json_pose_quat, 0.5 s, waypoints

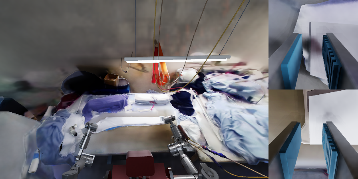R 633 -349 35, 48 0 -88, -2 100 -1, 22. L 540 469 32, 32 19 -93, 53 -85 1, 20. Camera -69 24 1249, 70 -3 -71, -4 -100 0
{"right": {"position": [0.633, -0.349, 0.035], "rotation": [0.245, -0.009, 0.969, -0.002], "gripper": 0.022}, "left": {"position": [0.540, 0.469, 0.032], "rotation": [0.049, -0.944, -0.270, -0.185], "gripper": 0.020}}

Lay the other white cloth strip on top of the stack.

{"right": {"position": [0.579, -0.355, 0.100], "rotation": [0.243, -0.010, 0.970, -0.003], "gripper": 0.035}, "left": {"position": [0.487, 0.463, 0.098], "rotation": [0.048, -0.943, -0.271, -0.189], "gripper": 0.033}}
